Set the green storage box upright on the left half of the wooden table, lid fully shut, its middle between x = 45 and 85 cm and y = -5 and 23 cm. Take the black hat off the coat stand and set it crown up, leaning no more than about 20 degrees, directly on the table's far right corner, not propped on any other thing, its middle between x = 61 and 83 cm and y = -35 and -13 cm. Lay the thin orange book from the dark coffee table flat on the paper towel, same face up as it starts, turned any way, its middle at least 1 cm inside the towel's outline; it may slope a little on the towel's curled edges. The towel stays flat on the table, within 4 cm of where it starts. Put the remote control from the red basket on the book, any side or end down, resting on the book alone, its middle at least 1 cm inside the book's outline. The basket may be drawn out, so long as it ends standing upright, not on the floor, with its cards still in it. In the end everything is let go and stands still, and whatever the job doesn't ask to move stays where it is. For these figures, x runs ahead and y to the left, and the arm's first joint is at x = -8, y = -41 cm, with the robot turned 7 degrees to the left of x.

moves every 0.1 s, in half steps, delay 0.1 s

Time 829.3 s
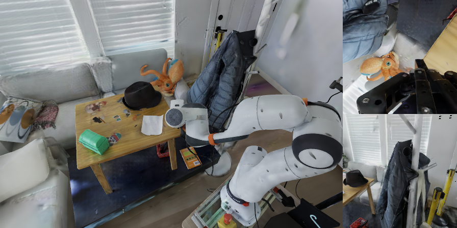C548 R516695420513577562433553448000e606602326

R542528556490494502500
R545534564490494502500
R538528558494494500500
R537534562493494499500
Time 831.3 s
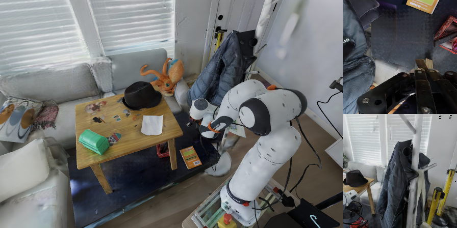C548 R537739444497593537422521441000e581603350

R491584539498492496500
R486594535497492497500
R484580531498492496500
R483586530497492497500
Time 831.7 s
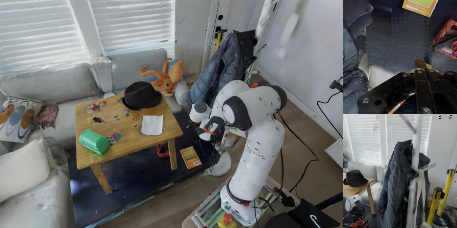C548 R537750446496594535421518441000e571607359

R478590529497492497500
R477598528497492500500
R480584527498492499500
R478590526498492499500
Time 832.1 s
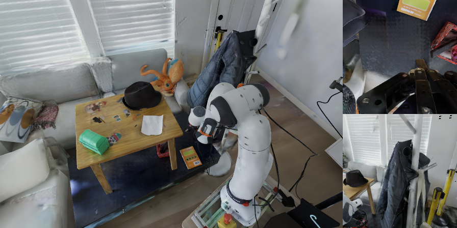C548 R535762446494594532421515441000e562613368

R477596525496494499500
R474604522496494502500
R475590523497494500500
R475594523496496502500
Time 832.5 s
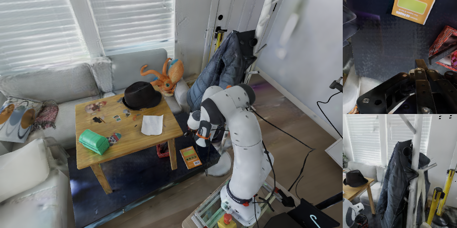C548 R534773446493595530421513441000e556621375

R472598524
R469606524495498503500
R474592522
R472598524496500505500
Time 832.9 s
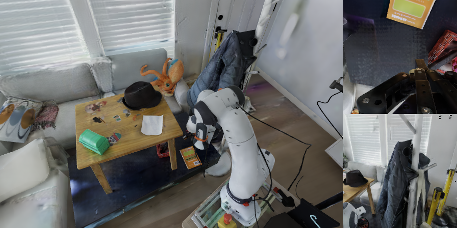C548 R532785447492596528420511441000e551631383

R473602527495502506500
R470610527495504506500
R471594525495502506500
R471598528495502506500
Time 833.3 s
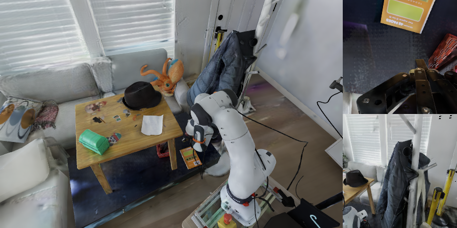C548 R531797449490596526419507442000e549641390

R471600531495504506500
R471590531496504507500
R472598534496506507500
R472604537494508508500
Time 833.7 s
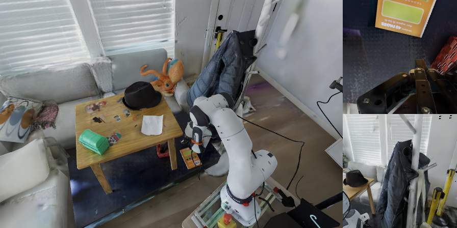C548 R530808451489596524417504445000e549651396

R472594534494508508500
R474598541494510508500
R478602544492514506500
R478592542493512505500
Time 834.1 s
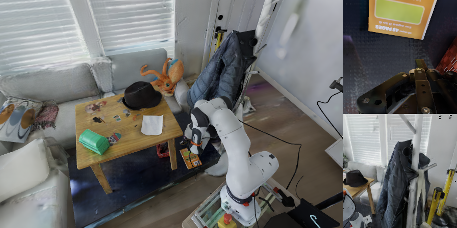C548 R528819455486596522414499449000e552662402

R478596544493514505500
R478594544493514505500
R478590542493512505500
R480570533495508503500
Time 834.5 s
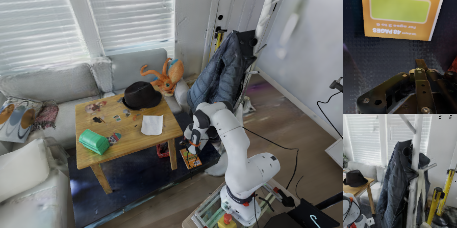C548 R527830459485597521410496456000e556672406

R481562529495508503500
R482556527496506502500
R482552524494506500500
R484548523494504500500
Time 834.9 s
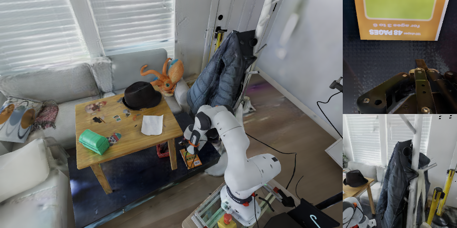C548 R527837463484597520409493460000e560680408

R485544518494504500500
R486540517
R487538515497502500500
R488538514497502500500
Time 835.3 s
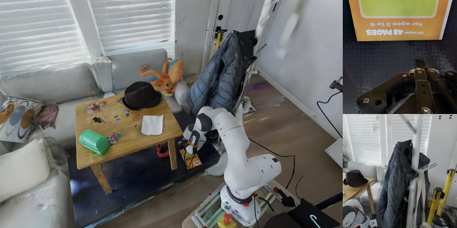C548 R526840465484597520408492463000e562685408

R487536513
R487532510
R488526508
R491520505
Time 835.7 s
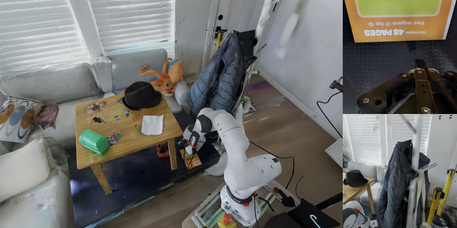C548 R526843466483597520407492464000e562688408

R492518504
R492516504
R492514504
R495510503
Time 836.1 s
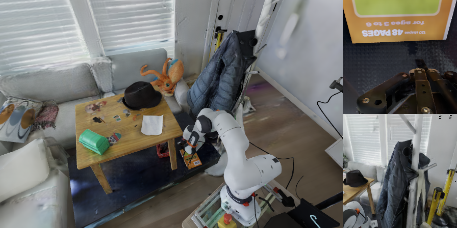C548 R525844466484597519407491464000e563689408

R499506502
hold
hold
hold
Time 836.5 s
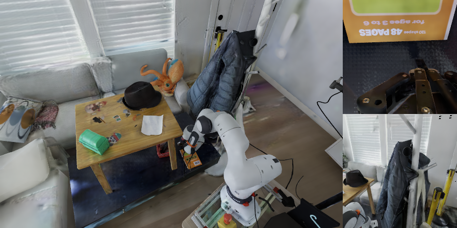C548 R524846467484597519407492464000e563691408

hold
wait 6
R502504491498502499500
R504508485
R507512482
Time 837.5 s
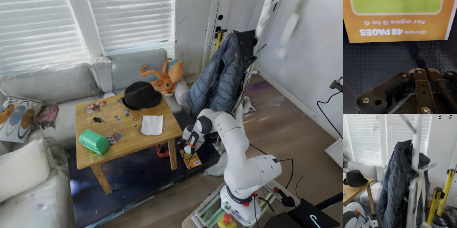C548 R524846467484597519407491464000e563691408

R506512477
R508510475
R507508480
R505506481
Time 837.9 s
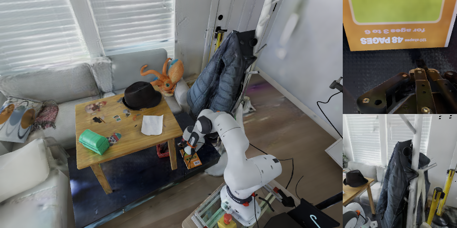C548 R525847465484597517407491464000e563691408

R505504481
R506502484
R505502488
R504500493
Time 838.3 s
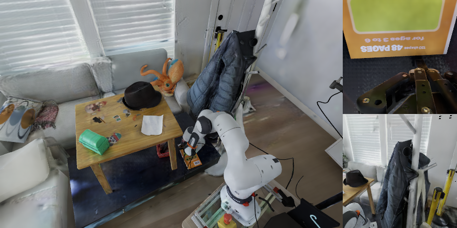C548 R526848462484597516407491464000e563691408

R502498494
R501498496
R501498496
R501498496
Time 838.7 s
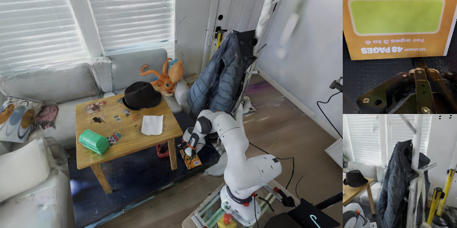C548 R526848462484597517407491464000e562691408

hold
hold
hold
hold
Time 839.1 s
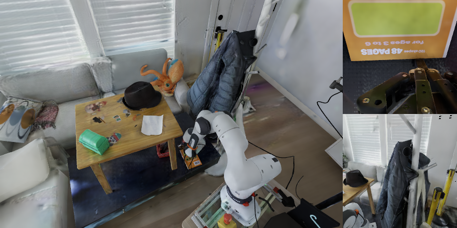C548 R526848461484597518407492463000e561691408

hold
hold
R501498498
R501498496
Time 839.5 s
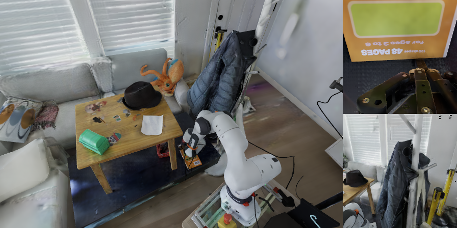C548 R526848462484597518407492464000e561691408

R502498494
R502498491
R503498490498498499500
R502498488
R503498484498496499500
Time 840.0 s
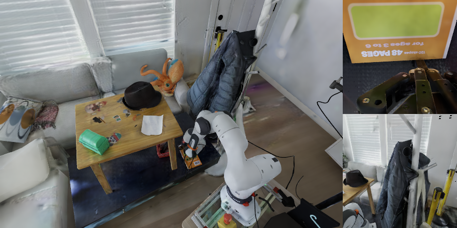C548 R527848461484597518407492464000e561691408

R503500481498494499500
R502500478498492499500
R504500477498492499500
R505498473498490499500
